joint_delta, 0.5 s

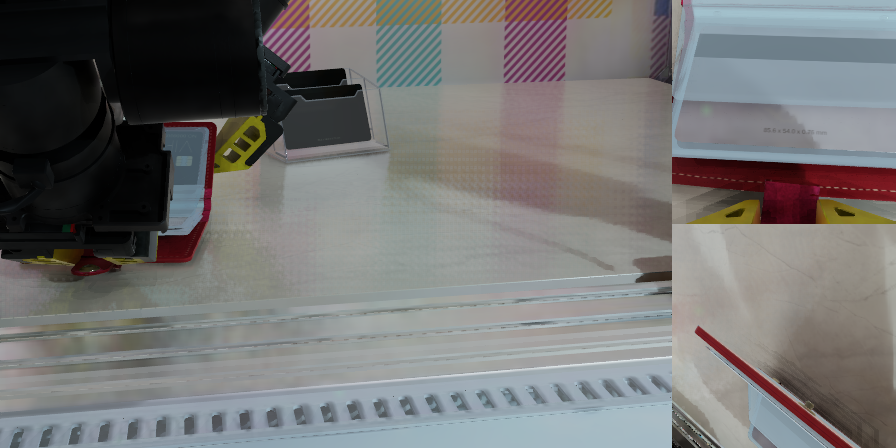R joints 49 114 74 -22 -29 51, 239 94 64, -10 63 -77, 7 -77 -63, 92. L joints -93 85 24 -27 -46 -84, 111 122 17, 71 -6 -71, -10 -99 -2, 19. Camera -390 60 180, 94 -14 -30, -15 -99 -1

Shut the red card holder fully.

R503498497503507499501 L501501505498506499489
